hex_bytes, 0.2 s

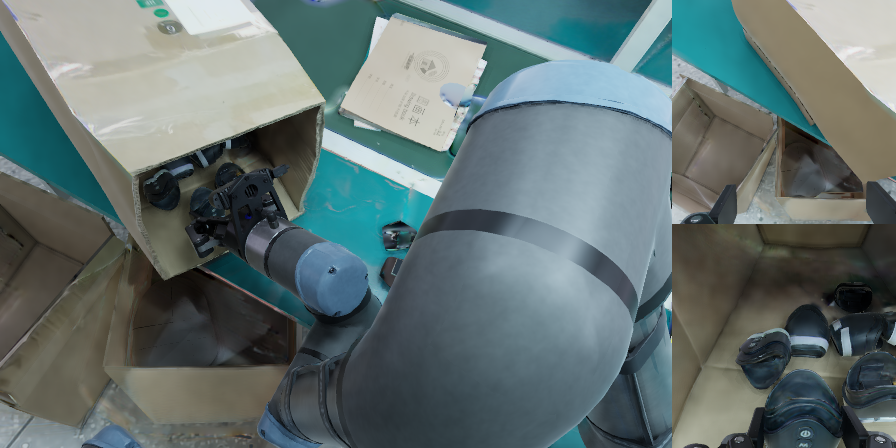R -177 682 388, -62 52 59, 75 17 64, 54. L -393 336 247, -5 88 47, 100 2 6, 88. Camera 756, 2 88 47, 100 -3 0

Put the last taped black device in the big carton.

807800859800800800D5D800800800800800800000
